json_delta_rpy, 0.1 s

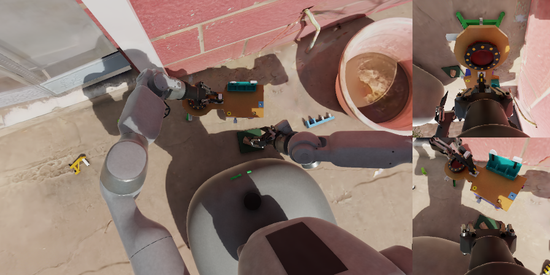R 319 -108 131, 31 24 -92, 27 -95 -16, 66. L 495 -12 161, -25 -70 -67, 94 -33 0, 16. Camera 312 99 1142, 5 -2 -100, -32 -95 0

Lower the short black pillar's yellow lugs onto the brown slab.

{"right": {"grip": 0.69}, "left": {"position": {"x": -0.2, "y": -0.2, "z": -1.4}, "grip": 0.00}}
